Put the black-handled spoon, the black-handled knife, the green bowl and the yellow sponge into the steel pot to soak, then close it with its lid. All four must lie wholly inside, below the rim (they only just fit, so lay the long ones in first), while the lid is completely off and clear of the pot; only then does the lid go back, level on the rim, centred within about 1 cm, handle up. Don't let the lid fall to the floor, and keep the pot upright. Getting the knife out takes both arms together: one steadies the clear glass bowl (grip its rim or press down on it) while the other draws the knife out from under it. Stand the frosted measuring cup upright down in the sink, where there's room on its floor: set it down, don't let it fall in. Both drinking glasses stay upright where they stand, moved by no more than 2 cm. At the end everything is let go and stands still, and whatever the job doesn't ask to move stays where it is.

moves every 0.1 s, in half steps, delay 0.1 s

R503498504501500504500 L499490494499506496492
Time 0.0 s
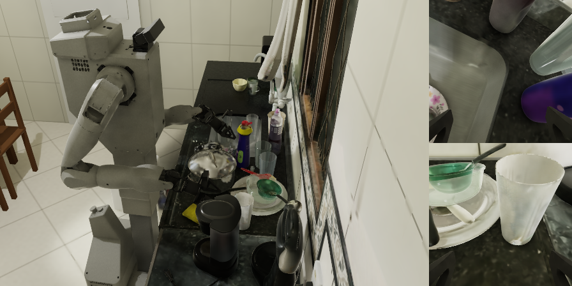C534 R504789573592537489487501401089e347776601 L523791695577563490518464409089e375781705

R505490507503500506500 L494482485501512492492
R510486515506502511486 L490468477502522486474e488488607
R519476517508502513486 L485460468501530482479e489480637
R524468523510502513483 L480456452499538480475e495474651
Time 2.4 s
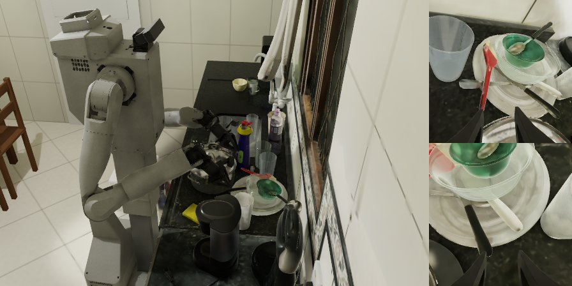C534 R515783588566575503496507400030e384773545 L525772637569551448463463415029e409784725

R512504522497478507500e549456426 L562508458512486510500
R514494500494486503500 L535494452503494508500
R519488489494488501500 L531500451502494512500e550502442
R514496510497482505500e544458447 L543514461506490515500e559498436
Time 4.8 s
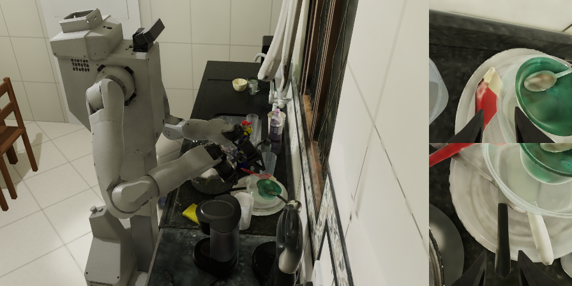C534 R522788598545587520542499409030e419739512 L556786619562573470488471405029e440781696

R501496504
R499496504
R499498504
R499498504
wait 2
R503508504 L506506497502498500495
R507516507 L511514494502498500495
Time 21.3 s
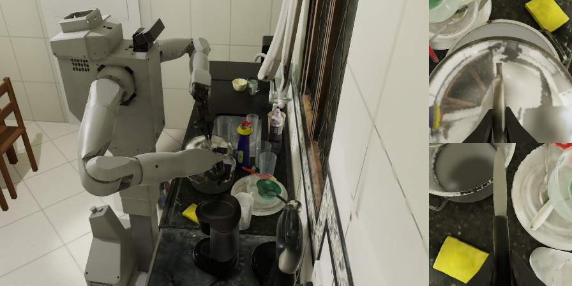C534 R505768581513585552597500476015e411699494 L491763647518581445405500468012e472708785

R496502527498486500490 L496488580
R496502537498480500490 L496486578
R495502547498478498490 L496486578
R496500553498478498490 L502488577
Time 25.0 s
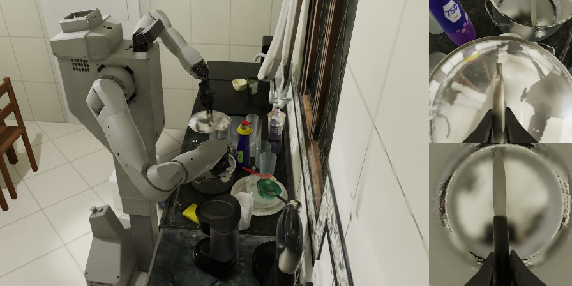C534 R499798623486594531591499542015e447725518 L492761704520581445406501467012e414678810

R500528498489500496490
R500530498485500494490
R499530494483500493490e502520516
R503526491487500492490e496524513
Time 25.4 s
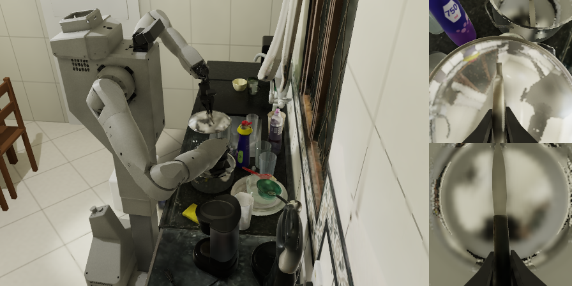C534 R499801623488596526590500543015e449726519 L492761704520581445406501467012e414678810

R497528492489502494490
R495526493487502496490
R496526490487500496490
R496526490489500496490
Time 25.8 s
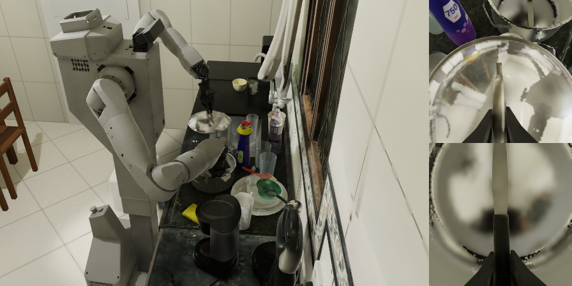C534 R500804623493598518590499543015e449729521 L492761704520581445406501467012e414678810

R496526488490502498490e493520509
R498526488487502496490e494524511
R496524488490502498490
R493520491
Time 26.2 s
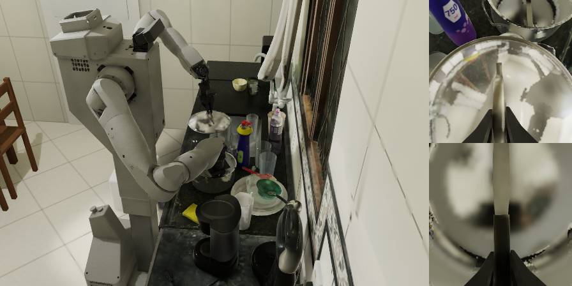C534 R500806623496599512590498543015e450731523 L492761704520581445406501467012e414678810

R495516491
R495514491
R495514491
R495512493
R495512493
R495512493
R495512493498502500515
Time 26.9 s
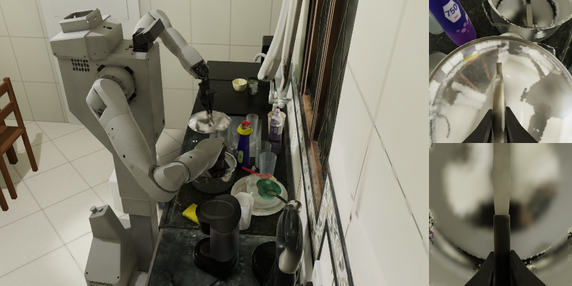C534 R500806623496599511590498543015e450732524 L492761704520581445406501467012e414678810

R495512493498500500515
R493510493498500502513
hold
R506492501
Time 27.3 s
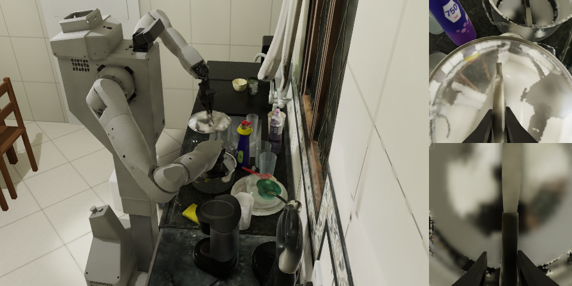C534 R498810621495599509590500543029e449732524 L492761704520581445406501467012e414678810

R504494501
hold
R498478502
R500460502498500498500
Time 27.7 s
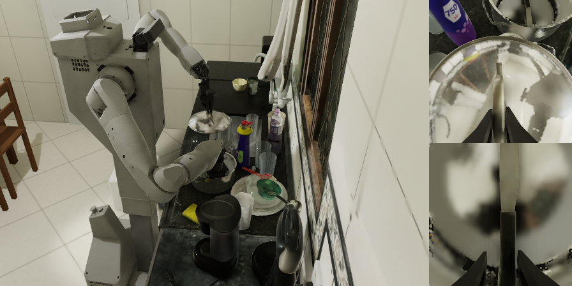C534 R498809621495599510591500543029e449732523 L492761704520581445406501467012e414678810

R503422504497502494500
R505396507497502492500e511472490
R511388504497500492500e515466490
R518398499497500492500
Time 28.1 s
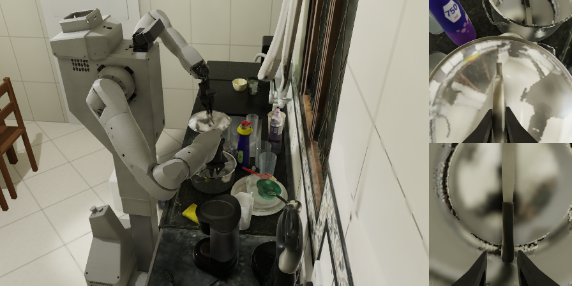C534 R498794622497600508591500541029e451727522 L492761704520581445406501467012e414678810

R533430481495500493500
R554452469495502491500
R554470467495502493500
R555482463495502495506
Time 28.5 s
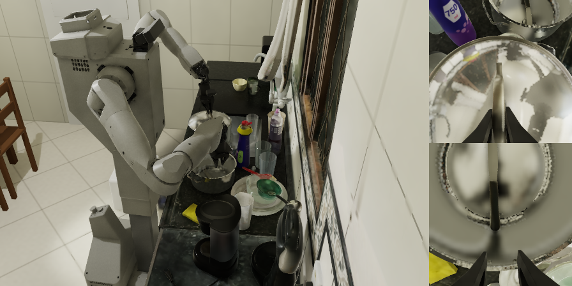C534 R505781619501600505591497541029e454721520 L492761704520581445406501467012e414678810

R561486460495502495506
R568486455493502493500
R546490471495502495500
R546490473495502495500
